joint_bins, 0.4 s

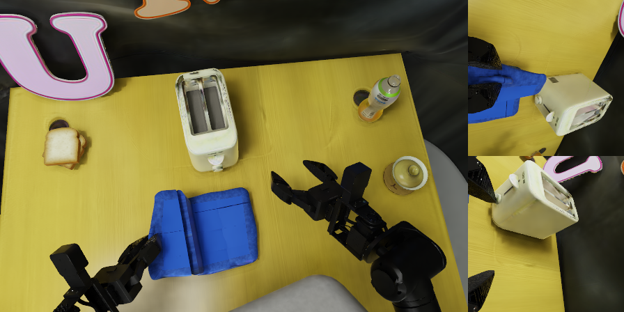R joints 21 -18 1 -134 -40 46 -2, 417 -125 143, 76 43 -49, 28 -89 -35, 92. L joints 50 27 26 -149 81 49 19, 278 198 161, 64 -39 -66, -2 -87 50, 17. Camera 186 26 1018, 29 -3 -96, -11 -99 0

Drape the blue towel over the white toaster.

139 120 157 126 81 128 69 255 128 128 128 128 128 128 128 0
